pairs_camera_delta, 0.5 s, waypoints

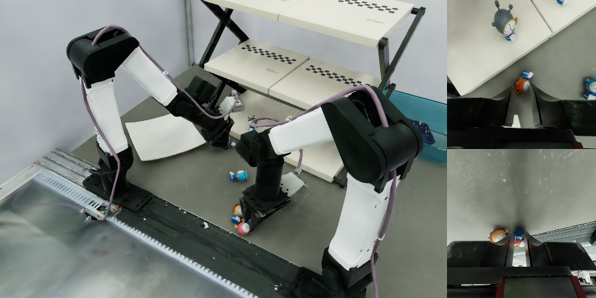R 70 182 842, -1 76 65, 54 55 -63, 21. L 6 -22 1070, 70 35 63, 32 63 -71, 29. Camera 700, 0 -76 -65

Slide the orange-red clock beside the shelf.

R: position x=-1 y=-2 z=+1 rotation rx=+0.3 ry=-0.1 rz=+0.1 grip=-16 | L: position x=-3 y=+32 z=-37 rotation rx=-1.1 ry=+18.5 rz=+15.5 grip=-11
